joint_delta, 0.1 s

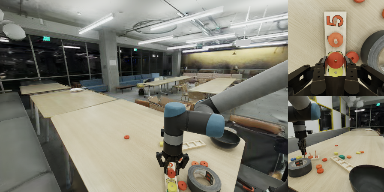R joints -181 -82 118 -126 -90 70, 473 129 67, -1 0 -100, -94 -33 1, 34. Camera 401 542 511, 42 -87 -26, -90 -43 -1

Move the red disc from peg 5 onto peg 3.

R500504501500499500466
